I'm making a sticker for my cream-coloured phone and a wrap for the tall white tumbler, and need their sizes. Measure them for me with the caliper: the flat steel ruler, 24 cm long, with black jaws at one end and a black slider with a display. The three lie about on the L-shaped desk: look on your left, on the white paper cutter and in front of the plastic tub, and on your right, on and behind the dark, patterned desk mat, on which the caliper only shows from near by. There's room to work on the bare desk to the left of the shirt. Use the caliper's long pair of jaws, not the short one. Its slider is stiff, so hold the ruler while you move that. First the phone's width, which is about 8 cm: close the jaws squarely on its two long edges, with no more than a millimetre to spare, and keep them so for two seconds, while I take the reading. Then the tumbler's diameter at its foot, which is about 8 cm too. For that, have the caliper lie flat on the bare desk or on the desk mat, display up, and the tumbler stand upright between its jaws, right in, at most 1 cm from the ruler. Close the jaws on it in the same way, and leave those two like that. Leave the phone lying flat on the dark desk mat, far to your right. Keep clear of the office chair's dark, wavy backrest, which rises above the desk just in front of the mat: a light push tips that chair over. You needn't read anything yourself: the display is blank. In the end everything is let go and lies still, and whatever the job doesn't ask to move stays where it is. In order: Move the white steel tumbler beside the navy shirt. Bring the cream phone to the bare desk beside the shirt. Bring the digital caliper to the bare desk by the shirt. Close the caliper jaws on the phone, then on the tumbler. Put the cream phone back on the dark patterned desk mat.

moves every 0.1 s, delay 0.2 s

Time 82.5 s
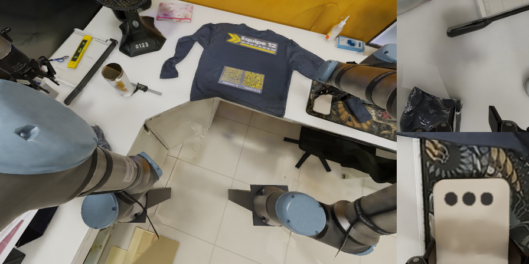C572 R659687352500600501593500464079 L361633337500600499566501575041

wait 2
R500505500
R500510500
R500512500499500500490
R500512500
R500508500
R500505500
R500503500
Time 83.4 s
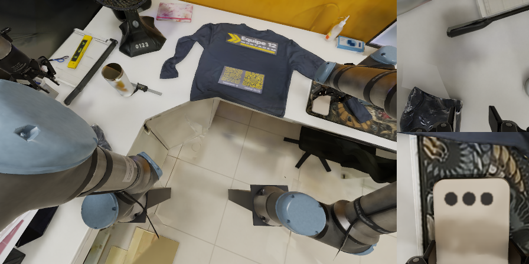C572 R659690352500600500593500464079 L361633337500600499566501575041

hold
R500501501500500499514
R500500500500500499508
R500500500500500500508
R500499500500500500508
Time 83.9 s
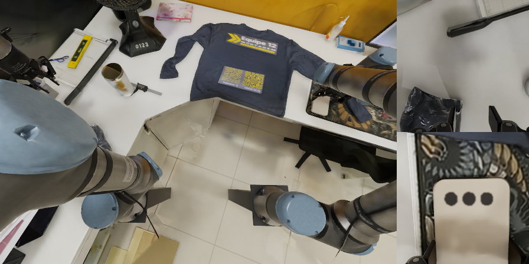C572 R659691352500600500593500464079 L361633337500600499566501575041

R500490500500500500508
R500481500
R499461498
R499443497
R497427491
